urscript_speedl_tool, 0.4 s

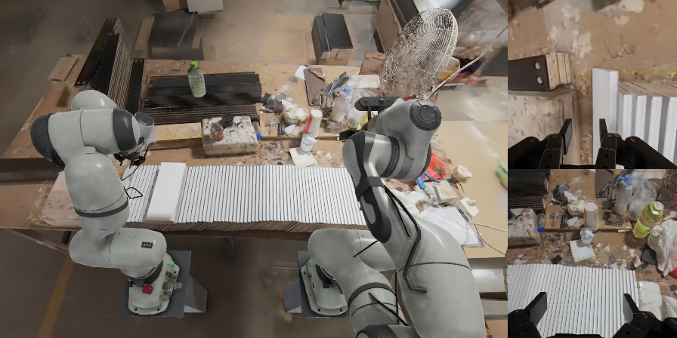R 356 717 542, 0 87 49, 100 0 1, 88. L -584 1091 661, -51 86 -6, 86 51 -6, 36. Camera 1255, 2 86 51, 100 -2 0

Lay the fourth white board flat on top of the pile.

speedl(in_tool([0.000, 0.000, 0.000, 0.00, 0.00, 0.00]), a=5) # right
rq_move(0) # right
speedl(in_tool([0.139, 0.057, 0.024, 0.43, -0.38, -0.07]), a=5) # left
rq_move(150) # left
